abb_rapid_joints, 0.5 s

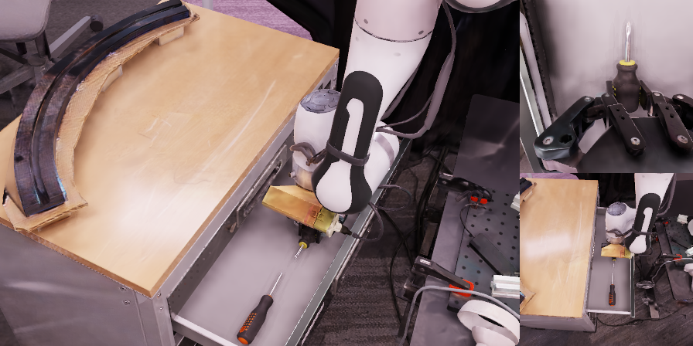R joints 10 39 0 -139 18 178 88, 437 57 -195, -1 0 -100, 100 -9 -1, 32. Camera 199 846 827, 28 -63 -72, -91 -41 0
MoveAbsJ [10.5,38.6,0.2,-139.4,17.6,177.7,87.9], vmax, fine, tool0;
g_MoveTo 31.6;

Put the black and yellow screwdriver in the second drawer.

MoveAbsJ [10.5,38.6,0.3,-139.4,17.6,177.8,88.1], vmax, fine, tool0;
g_MoveTo 44.4;
